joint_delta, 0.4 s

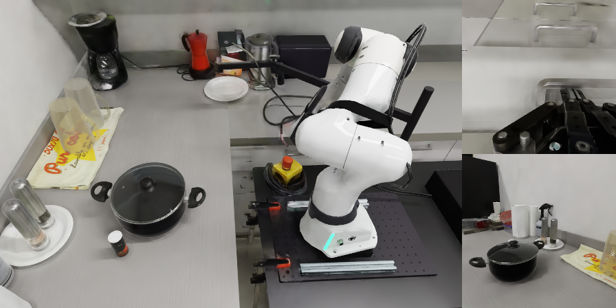R joints -119 59 13 -126 -3 203 -20, -100 -526 -87, 7 -35 -93, 100 4 5, 0. Camera 299 528 929, -3 -72 -70, -100 4 0

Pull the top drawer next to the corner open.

R572428437409558408523501
